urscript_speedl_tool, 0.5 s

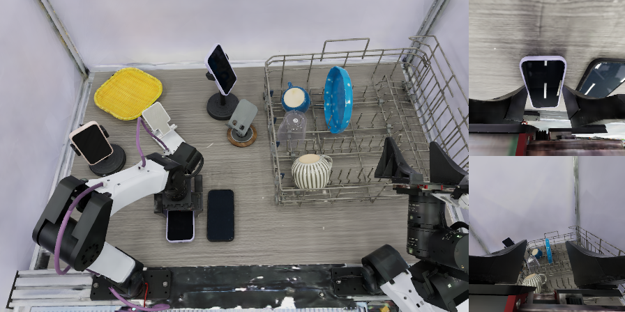R 320 572 342, 8 -44 89, 98 21 2, 87. L -180 927 353, -5 99 14, 100 4 5, 76. Camera 945, -3 87 50, 100 3 0

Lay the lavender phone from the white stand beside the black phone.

speedl(in_tool([0.000, 0.000, 0.000, 0.00, 0.00, 0.00]), a=5) # right
rq_move(0) # right
speedl(in_tool([0.000, -0.001, -0.001, -0.01, -0.01, -0.01]), a=5) # left
rq_move(150) # left
